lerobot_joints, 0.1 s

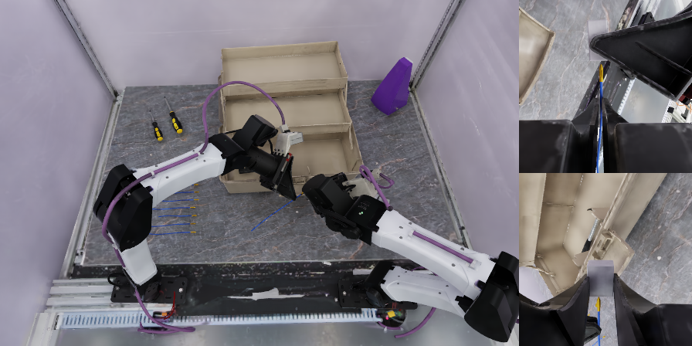R joints 51 59 43 -37 39 101, 239 -136 169, 79 -3 -61, -56 -45 -70, 24. L joints -45 102 80 -28 40 -21, 218 -78 175, -12 -80 -59, -57 -43 70, 1. Camera -166 -18 943, 50 3 -86, 2 -100 -2
{"right_j1.pos": 50.6, "right_j2.pos": 58.9, "right_j3.pos": 43.4, "right_j4.pos": -36.6, "right_j5.pos": 39.4, "right_j6.pos": 101.3, "right_grip.pos": 27, "left_j1.pos": -44.6, "left_j2.pos": 102.3, "left_j3.pos": 79.8, "left_j4.pos": -28.4, "left_j5.pos": 40.3, "left_j6.pos": -21.0, "left_grip.pos": 2}

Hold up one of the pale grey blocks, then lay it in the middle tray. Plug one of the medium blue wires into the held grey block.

{"right_j1.pos": 50.6, "right_j2.pos": 58.9, "right_j3.pos": 43.4, "right_j4.pos": -36.6, "right_j5.pos": 39.4, "right_j6.pos": 101.3, "right_grip.pos": 0, "left_j1.pos": -44.6, "left_j2.pos": 102.9, "left_j3.pos": 80.3, "left_j4.pos": -28.5, "left_j5.pos": 40.2, "left_j6.pos": -21.1, "left_grip.pos": 0}
